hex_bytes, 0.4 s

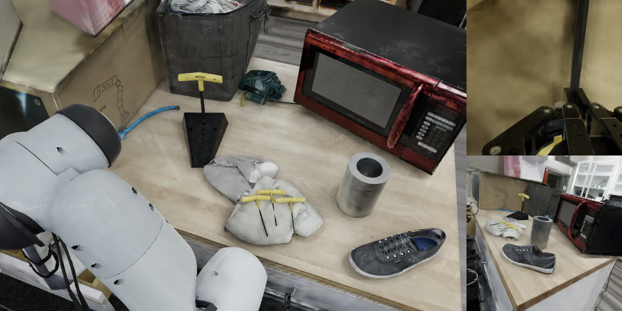R -432 993 523, -12 97 22, -73 6 -68, 8. Camera 854, 0 76 66, 100 1 0

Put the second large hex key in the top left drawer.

7F97FF802800800800FFF
